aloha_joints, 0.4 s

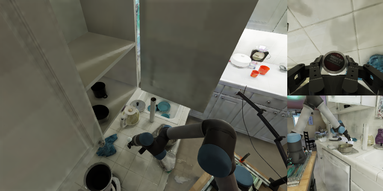R joints -161 -60 110 -171 -96 189, 606 318 64, 51 7 -86, -13 99 0, 45. Camera 156 572 1096, 54 -44 -72, -63 -77 0
[-2.819, -1.042, 1.921, -2.985, -1.670, 3.307, 0.53]

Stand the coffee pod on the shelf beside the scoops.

[-2.817, -1.050, 1.915, -2.971, -1.674, 3.292, 0.06]
